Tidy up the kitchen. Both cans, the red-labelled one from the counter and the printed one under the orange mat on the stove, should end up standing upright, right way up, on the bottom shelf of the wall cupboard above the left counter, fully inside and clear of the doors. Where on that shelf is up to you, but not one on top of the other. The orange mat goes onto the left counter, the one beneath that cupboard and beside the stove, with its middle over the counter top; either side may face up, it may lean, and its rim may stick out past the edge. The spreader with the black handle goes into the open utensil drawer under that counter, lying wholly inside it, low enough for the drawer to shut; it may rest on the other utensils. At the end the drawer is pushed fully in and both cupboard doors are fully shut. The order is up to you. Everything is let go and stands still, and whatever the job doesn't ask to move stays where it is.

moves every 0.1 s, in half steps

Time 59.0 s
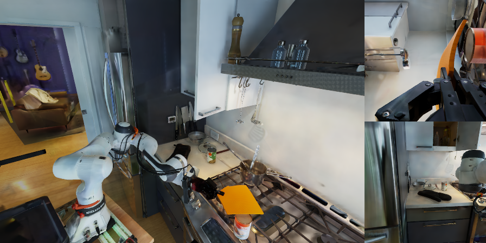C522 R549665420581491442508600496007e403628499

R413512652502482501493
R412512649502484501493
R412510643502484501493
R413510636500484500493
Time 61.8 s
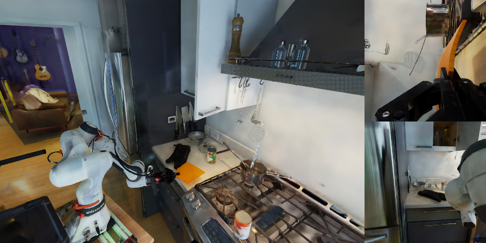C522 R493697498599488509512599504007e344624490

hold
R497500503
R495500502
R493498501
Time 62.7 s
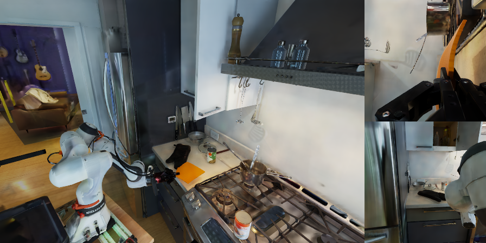C522 R493698499599487510512599504007e343625490

R498498495
R498498495
hold
hold
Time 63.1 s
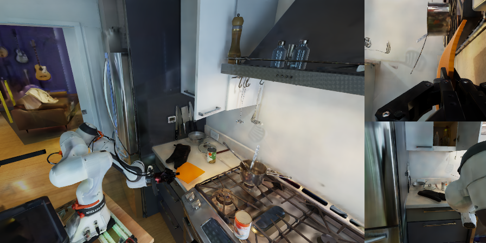C522 R493697499599487509512599504007e343625490

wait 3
R499516502496502500493
R498532504492502499493
R498548505486504496493
R501556512483504494493e536524518
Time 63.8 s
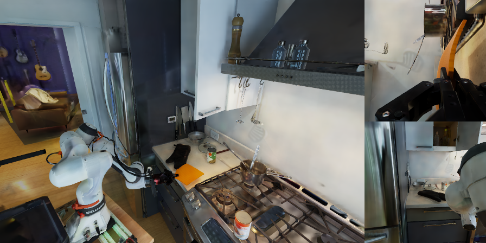C522 R491701498599488509512599502007e343626490

R506560516480502491493e545528522
R512562516478504490493
R517554512482504492493
R517544512484504493493
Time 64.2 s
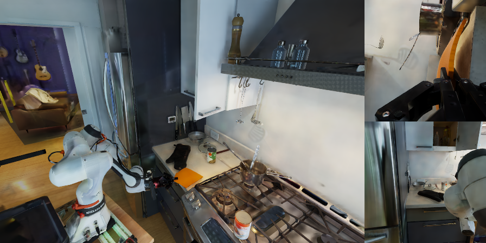C522 R490708499599487509514599495007e346628492

R516528509487502494540e540516518
R514518508490502493540e533510515
R513512506492502494540
R513510506493502497540
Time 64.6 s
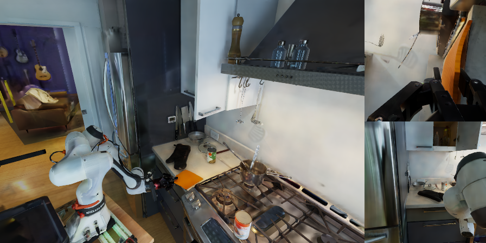C522 R490710500598485509516598493033e349630493

R513510506494502499540
R511512505494502499531
R509510504494502499521
R507508503496502500512
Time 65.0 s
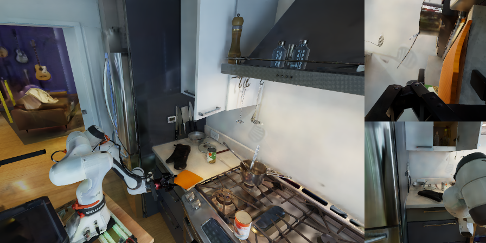C522 R491711500598484508516598491066e350630493

R503506503
R501502503
hold
hold
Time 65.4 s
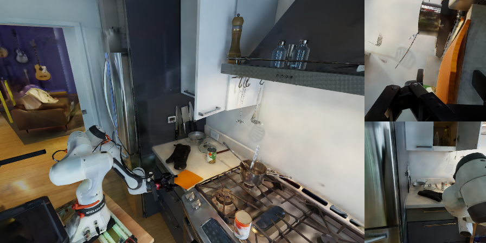C522 R492712500598485508516598490068e351630494

hold
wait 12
R475498498500498504500
R453496497500500511500
R424496493501500518500
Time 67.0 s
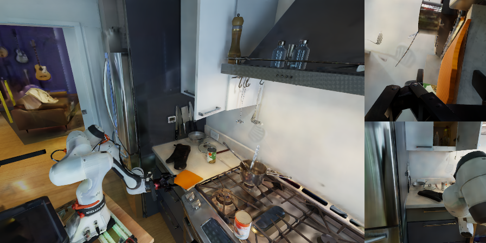C522 R489711500599486509515598489068e349627493

R404496490500500524500
R398482492496500529500
R399466495491502529500e468352464
R419426510482502529500e487318455
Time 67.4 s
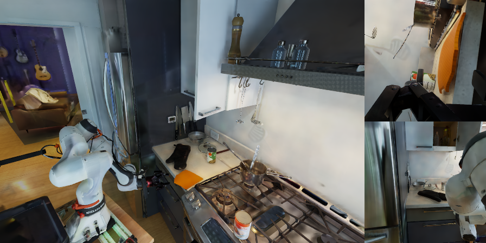C522 R476709501599494512507599489068e342617489

R439392523474502528500
R461364539465502528521
R471350544460502530521
R501376553452500529517
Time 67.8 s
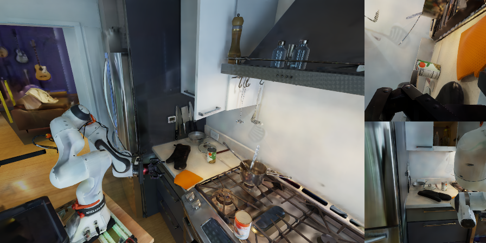C522 R469688510599505516500596471085e342589480

R527404562446498528508e606326435
R571452576439496523500e617400489
R611482589437496518500
R642504603435494513500
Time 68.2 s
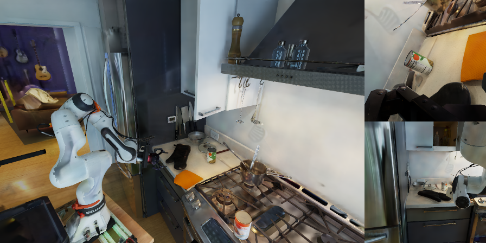C522 R474680517597518515492585447088e354572474

R661514616435492508500
R663522625434488506500
R661532631433484503500e611590589
R657540634431482502500e616600584
